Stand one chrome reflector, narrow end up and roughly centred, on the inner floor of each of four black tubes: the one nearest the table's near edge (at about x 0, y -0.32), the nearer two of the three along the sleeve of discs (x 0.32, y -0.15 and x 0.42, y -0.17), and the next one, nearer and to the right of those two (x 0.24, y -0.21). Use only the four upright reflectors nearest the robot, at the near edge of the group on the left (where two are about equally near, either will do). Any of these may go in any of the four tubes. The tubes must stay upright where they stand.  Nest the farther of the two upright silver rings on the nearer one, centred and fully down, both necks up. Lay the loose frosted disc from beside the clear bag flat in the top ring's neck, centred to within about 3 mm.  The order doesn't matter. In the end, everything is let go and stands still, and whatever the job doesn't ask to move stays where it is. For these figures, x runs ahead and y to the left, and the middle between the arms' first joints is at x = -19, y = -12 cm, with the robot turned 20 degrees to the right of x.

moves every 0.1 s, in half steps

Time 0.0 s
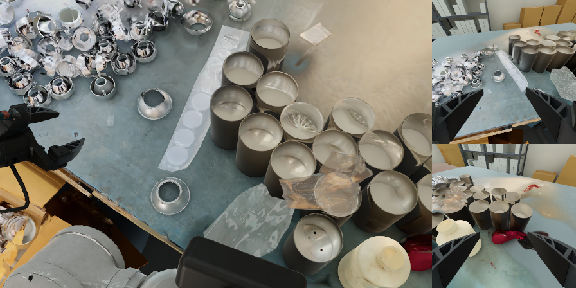C564 R621689276499558581600500502089e569657165 L427687349554560560573503431090e402689244

L503500501e498498501
L506498506499504498500e492494507
L516498510497508497500e480486515
L522500516495512497500e470478524
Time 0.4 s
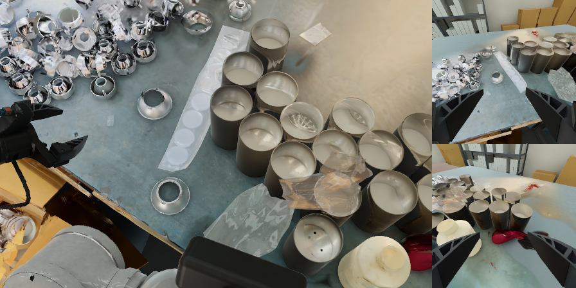C564 R621689276499558581600500502089e569657165 L429686350557559557570501428090e400688246

L530502522492516496500e464470531
L535502524491518497500e458462539
L540504527488518495500e454454546
L547510529484520497500e454448555
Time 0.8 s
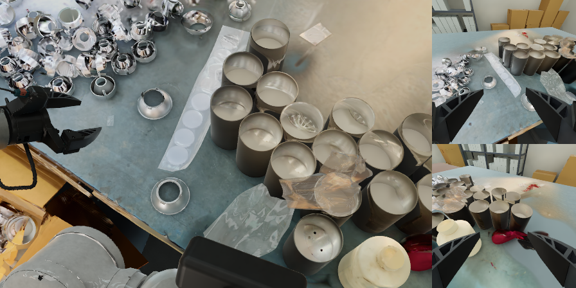C564 R621689276499558581600500502089e569657165 L437686355566560545560494421090e392680255

L549518528480520498500e454440565
L551522528478520497500e458434572
L553530527473518500500e464428579
L553538527470516503500e472422589
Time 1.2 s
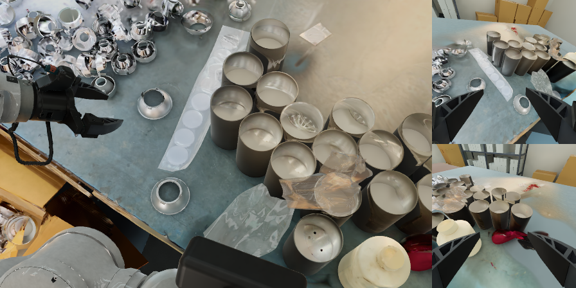C564 R621689276499558581600500502089e569657165 L448691361572564526549478416090e384667270

L550546526468512506500e481418592
L544556526468510510500e493416597
L539564523467508515500e505416601
L531570524466502519500e520418603
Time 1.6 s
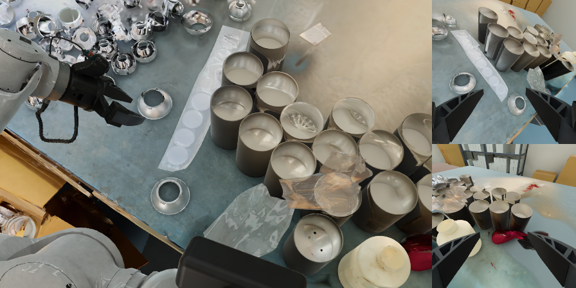C564 R621689276499558581600500502089e569657165 L457701367569572506547462420090e384650289

L523574524467500523500e533420603
L514580525471498526500e546426603
L506582525474496529500e559430599
L496568533479494534500e570434593
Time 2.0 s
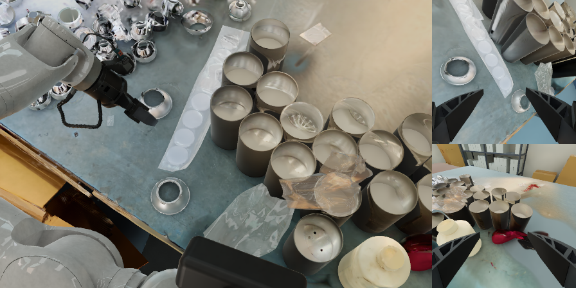C564 R621689276499558581600500502089e569657165 L459717372555583492557456431090e393636309

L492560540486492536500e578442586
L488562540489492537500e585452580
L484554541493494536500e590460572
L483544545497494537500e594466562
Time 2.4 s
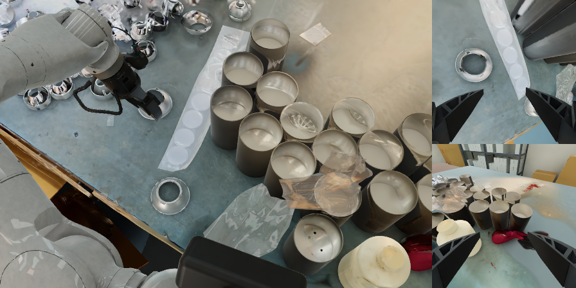C564 R621689276499558581600500502089e569657165 L457727381534593490571467438090e410626324

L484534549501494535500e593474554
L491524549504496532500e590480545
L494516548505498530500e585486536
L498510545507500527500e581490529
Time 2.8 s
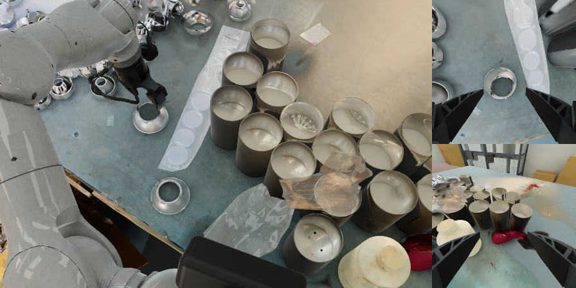C564 R621689276499558581600500502089e569657165 L455731391514599493579485440090e427622333

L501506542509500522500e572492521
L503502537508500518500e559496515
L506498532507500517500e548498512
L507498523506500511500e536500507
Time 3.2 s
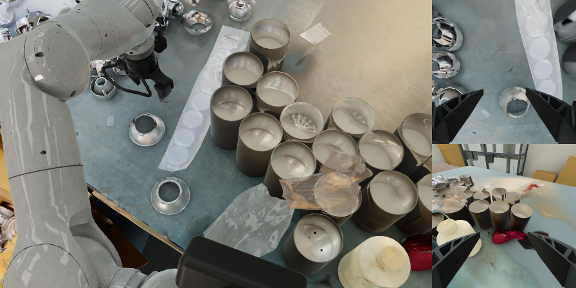C564 R621689276499558581600500502089e569657165 L457731399502600499580498440090e438621336

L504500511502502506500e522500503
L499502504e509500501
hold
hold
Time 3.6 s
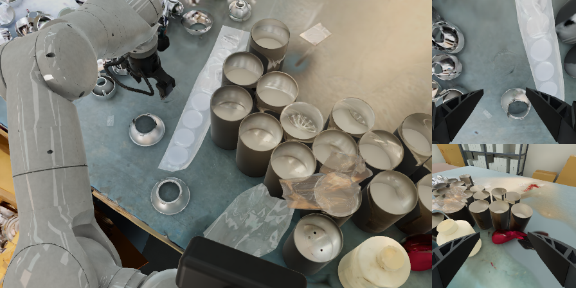C564 R621689276499558581600500502089e569657165 L457731400500600500580500439090e440621336

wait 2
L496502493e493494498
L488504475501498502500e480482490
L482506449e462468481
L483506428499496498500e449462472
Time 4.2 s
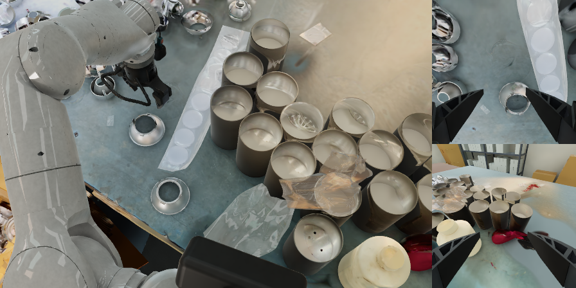C564 R621689276499558581600500502089e569657165 L454733392499600500580501440090e436618334

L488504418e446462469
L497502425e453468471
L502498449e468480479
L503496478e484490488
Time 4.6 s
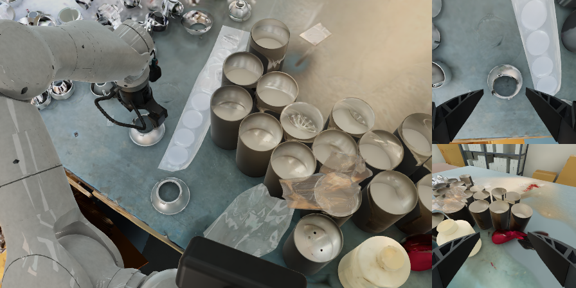C564 R621689276499558581600500502089e569657165 L453734380499600499581500441090e428613330

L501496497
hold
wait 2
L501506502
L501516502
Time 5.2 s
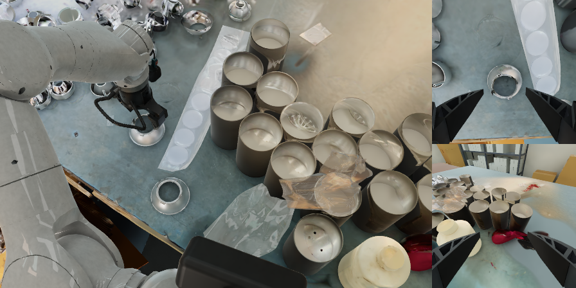C564 R621689276499558581600500502089e569657165 L453735380500600500581500441090e428613329

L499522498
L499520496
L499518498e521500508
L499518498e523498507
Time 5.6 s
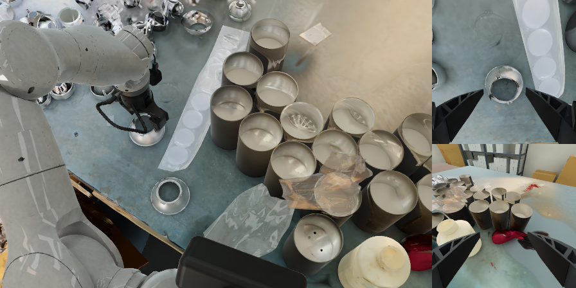C564 R621689276499558581600500502089e569657165 L453738380500600500581500441090e430614331

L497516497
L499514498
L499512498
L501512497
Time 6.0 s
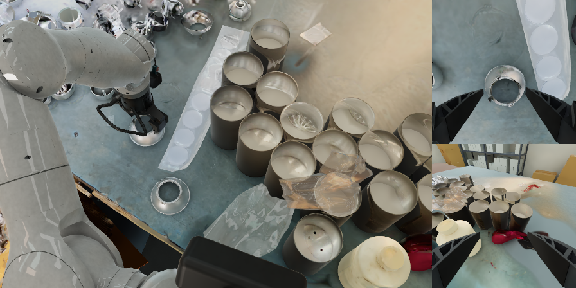C564 R621689276499558581600500502089e569657165 L453741380500600500581500441090e431615332

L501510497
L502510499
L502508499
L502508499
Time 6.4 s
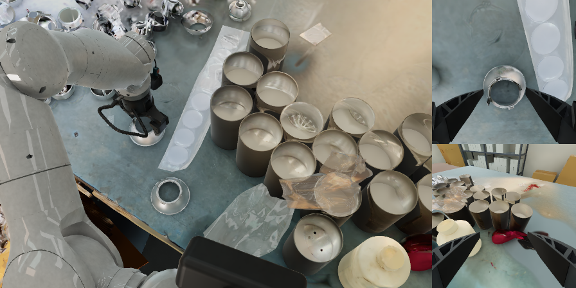C564 R621689276499558581600500502089e569657165 L453742380500600500581500441090e432616332

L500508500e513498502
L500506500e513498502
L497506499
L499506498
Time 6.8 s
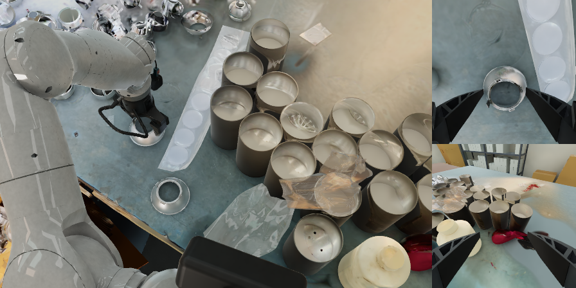C564 R621689276499558581600500502089e569657165 L453743380500600500581500441090e433616333

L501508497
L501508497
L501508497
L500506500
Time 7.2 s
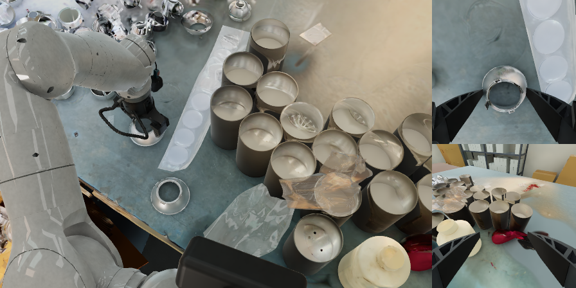C564 R621689276499558581600500502089e569657165 L453745380500600500581500441090e433617333

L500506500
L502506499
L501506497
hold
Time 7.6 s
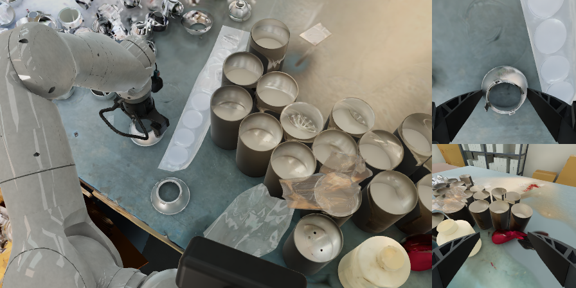C564 R621689276499558581600500502089e569657165 L453745380500600500581500441090e434618333

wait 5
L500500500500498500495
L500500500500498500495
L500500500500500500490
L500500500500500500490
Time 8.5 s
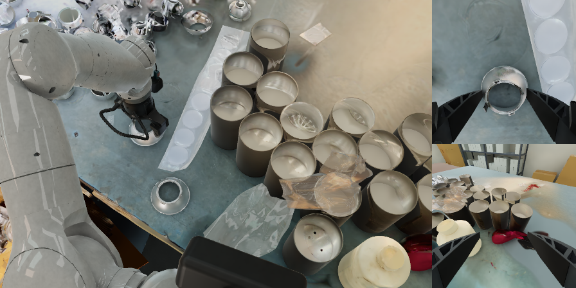C564 R621689276499558581600500502089e569657165 L453746380500600500581500441086e434618333

L500500500500500500495
L500500500500500500495
L500488500500500500495
L500476500500500500505
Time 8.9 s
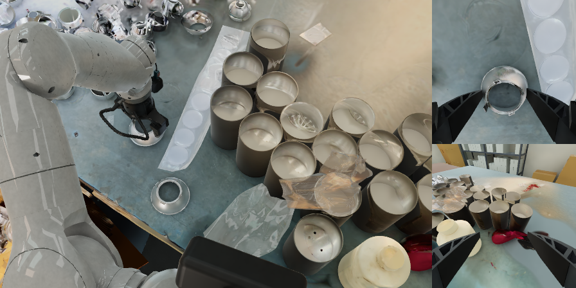C564 R621689276499558581600500502089e569657165 L453744379500600499581500441086e434617333

L501468502
L501474502
L499486503
L498496501
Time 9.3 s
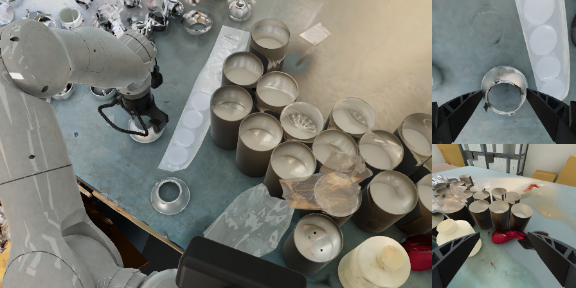C564 R621689276499558581600500502089e569657165 L453741380500600500581500441086e433614332

hold
hold
L500498500502502499500e497498499
L503496501504508501500e501494497
L506492504507516502500e507488496
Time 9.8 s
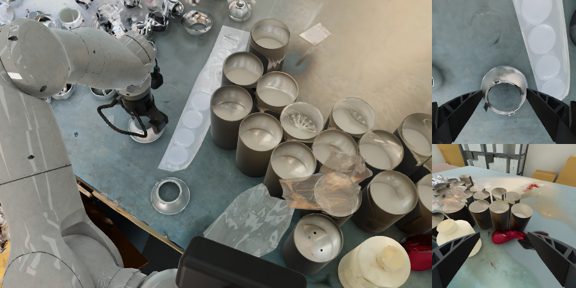C564 R621689276499558581600500502089e569657165 L453740380499600502579501438086e433614332

L513488506510526505500e511484496
L521484506510534505500e515480495
L529482505512542505500e518474492
L534478502514550506500e522470489
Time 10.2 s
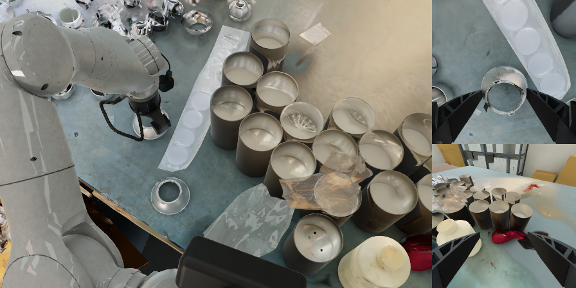C564 R621689276499558581600500502089e569657165 L457738381497599511559510420086e436610330

L540476493514554506500e523466486
L546474485512560505500e524464484
L547474476510564505500e526462481
L548474468508566506500e527462479
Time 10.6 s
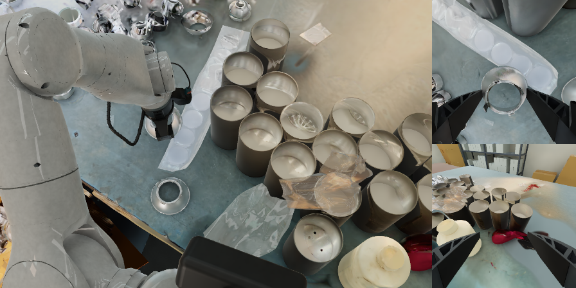C564 R621689276499558581600500502089e569657165 L467733378501598520518519404086e441603327

L547476456506568504500e526462477
L543478444502570506500e526462475
L535482432498568507500e527462472
L526484424496568508500e526464471
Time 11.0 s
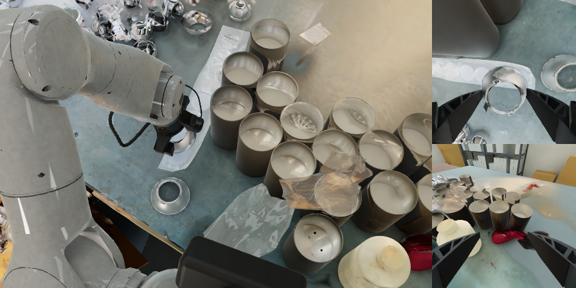C564 R621689276499558581600500502089e569657165 L475730365507598518468520407086e446595322

L514486418495564510500e524464469
L505488417493560511500e522468470
L496490415490558509500e522470470
L487490420489552510500e520474470
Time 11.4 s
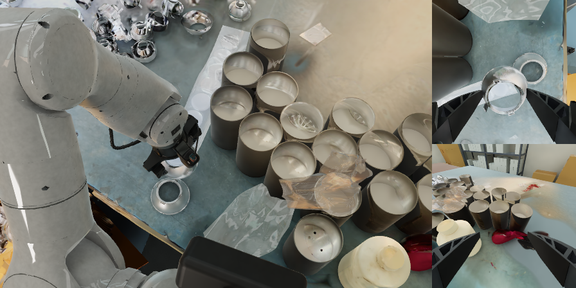C564 R621689276499558581600500502089e569657165 L476728348507599509430511430086e450589317

L481490428489544512500e517478474
L479492440490536509500e514482477
L479494448492530509500e511486482
L481494462494522506500e508488485
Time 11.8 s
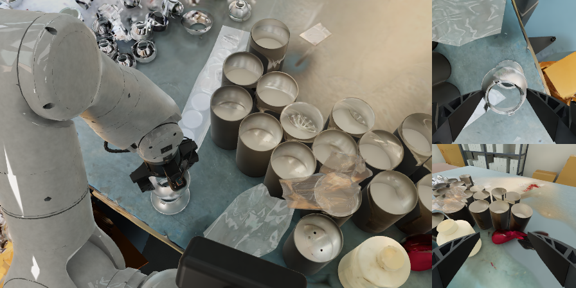C564 R621689276499558581600500502089e569657165 L472727336501600501414502449085e453586313

L491496478495512504500e506494492
L496498493e503498497
hold
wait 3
L499512498
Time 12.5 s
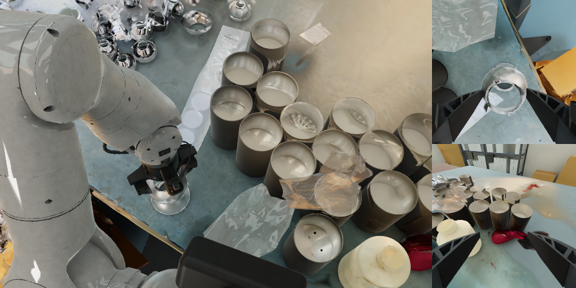C564 R621689276499558581600500502089e569657165 L471727334500600500412500452085e454586312

L499524498
L499530498
L499528498
L499526498
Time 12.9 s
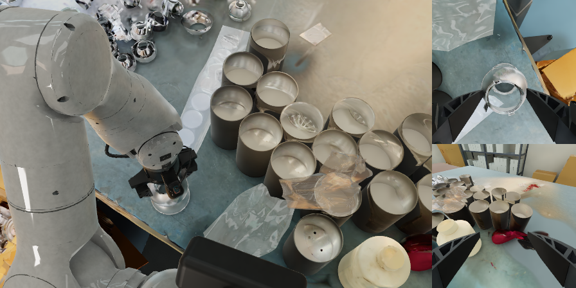C564 R621689276499558581600500502089e569657165 L471731334500600500412500452085e455589316

L501524497
L502520499
L500518500
L500518500
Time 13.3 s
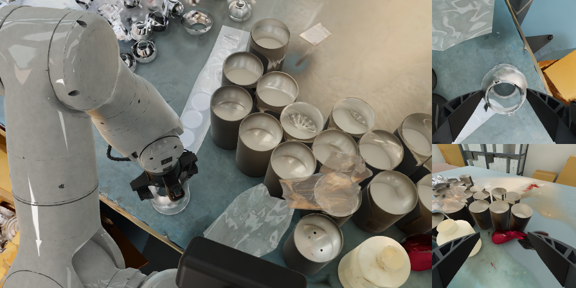C564 R621689276499558581600500502089e569657165 L471735334500600500412500452085e456592319

L499518498
L501516497
L502514499
L500512500
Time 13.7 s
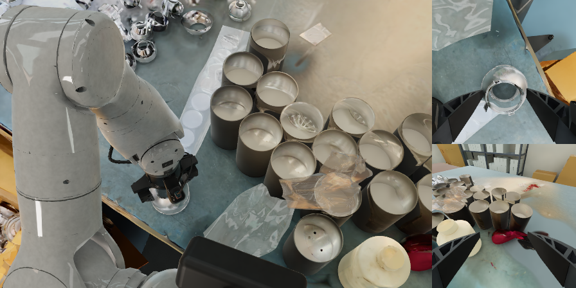C564 R621689276499558581600500502089e569657165 L471738334500600500412500452085e457594321

L500512500
L500510500
L500510500
L501508502
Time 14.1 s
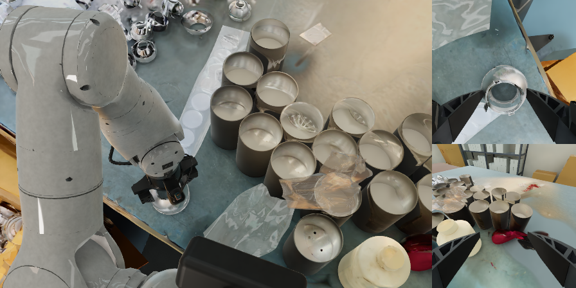C564 R621689276499558581600500502089e569657165 L471740334500600500412500452085e457595322

L501508502
L503508501
L502508499
L500506500
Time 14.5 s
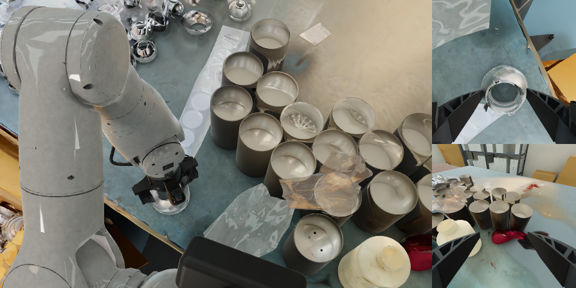C564 R621689276499558581600500502089e569657165 L471741334500600500412500452085e458596323

L500506500
L501506502
L500508500
L500508500
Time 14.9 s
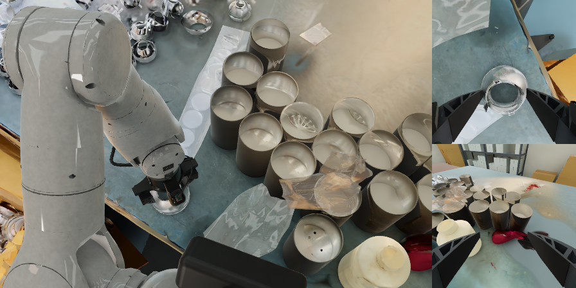C564 R621689276499558581600500502089e569657165 L471742334500600500412500452085e458597324

L500506500
L501506502
L503506501
L502506499
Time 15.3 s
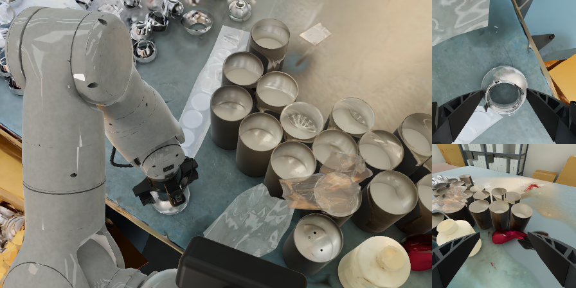C564 R621689276499558581600500502089e569657165 L471743334500600500412500452085e458598324

L500504500
hold
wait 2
L501502502500500500514
hold
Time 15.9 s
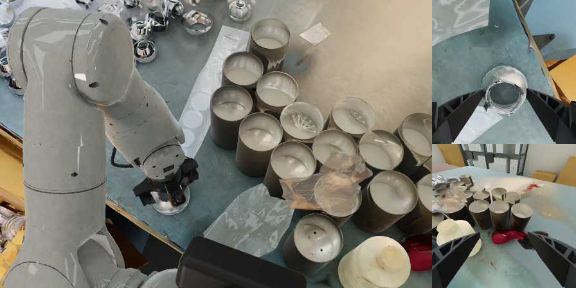C564 R621689276499558581600500502089e569657165 L471743334500600500412500452087e458598325

hold
hold
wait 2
L500488500
L500476500
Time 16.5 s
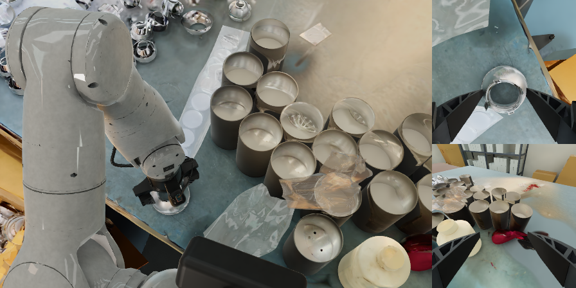C564 R621689276499558581600500502089e569657165 L471742334500600500412500452089e458597324

L501468502
L501468502
L501468502
L501474502
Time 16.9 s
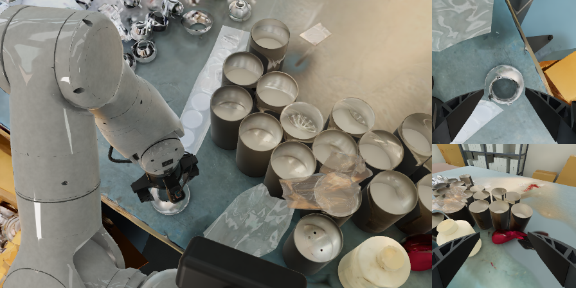C564 R621689276499558581600500502089e569657165 L471736334500600500412500452089e457593320

L499474503
L498472501
L500468500
L501468502
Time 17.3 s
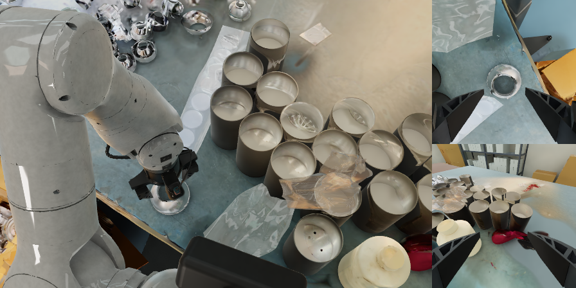C564 R621689276499558581600500502089e569657165 L471731334500600500412500452089e455589316

L501468502
L501474502
L501486502
L498496501
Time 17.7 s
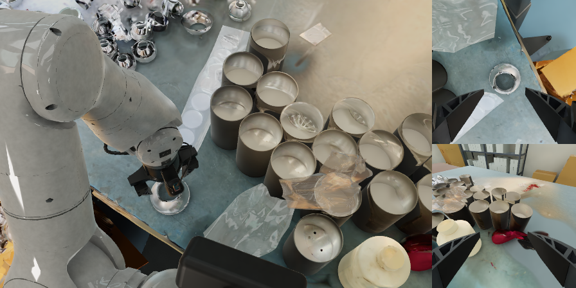C564 R621689276499558581600500502089e569657165 L471727334500600500412500452089e454586312

hold
hold
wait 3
L504502494498506501500e503502501
L512510477496520506500e511508509
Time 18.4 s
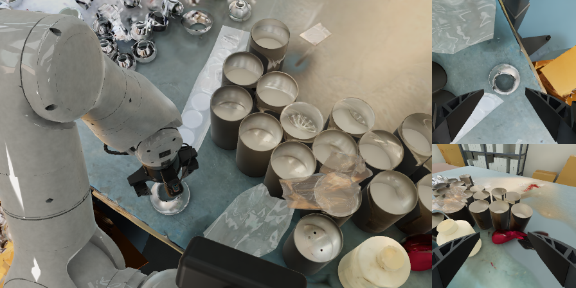C564 R621689276499558581600500502089e569657165 L471727333499600499411499455089e454586313

L519522456489536510500e522518522
L529532438485552513500e531530532
L539536426483566514500e540540540
L550538419483576514500e545550542
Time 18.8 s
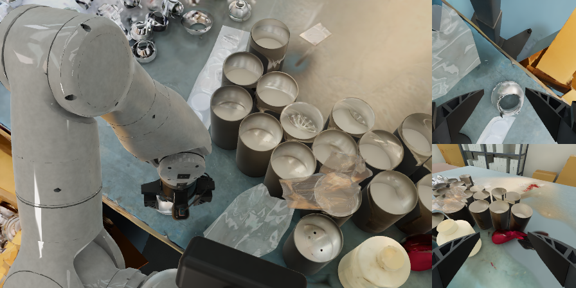C564 R621689276499558581600500502089e569657165 L477733321487599493401487496089e460592318

L561538415486580509500e548558544
L576536415488582502500e547564542
L588530413490580495500e546568540
L598522414494574489500e545568534
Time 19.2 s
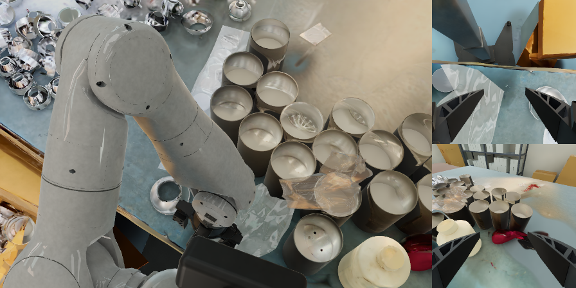C564 R621689276499558581600500502089e569657165 L493739306483598497416487552089e469604326

L605512416496566482500e540566527
L605502420495556478500e534560521
L593494430498544480500e526552517
L572492443498530482500e521542512
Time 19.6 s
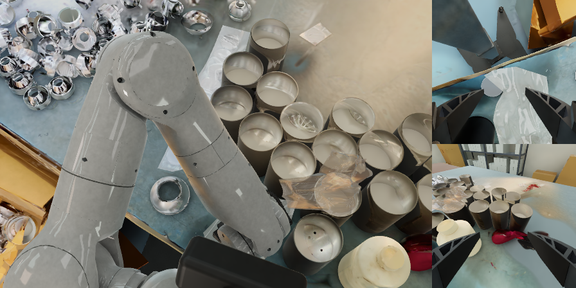C564 R621689276499558581600500502089e569657165 L513738292496600501440497580089e476614330

L547494462498516488500e513526506
L517498482499506496500e507512502
L504500494
hold
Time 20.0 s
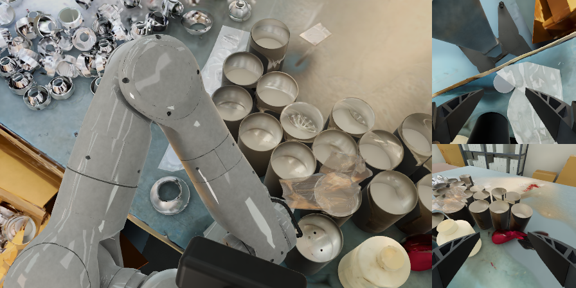C564 R621689276499558581600500502089e569657165 L516738289500600500444500583089e477617331

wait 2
L502510499500498500495
L502518499500498500495
L499520498500500500490
L497516499500500500490
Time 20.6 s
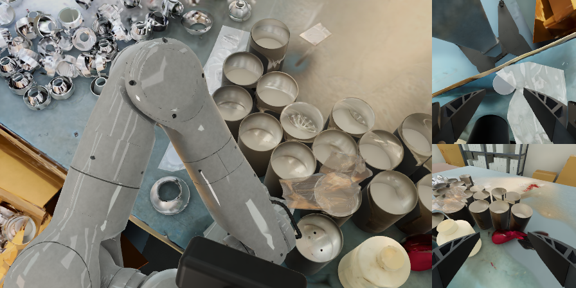C564 R621689276499558581600500502089e569657165 L517741289500600501444499583079e479619331

L497516499500500500490
L499514498498500501491e516496491
L499514498498500501494e517492488
L499510504
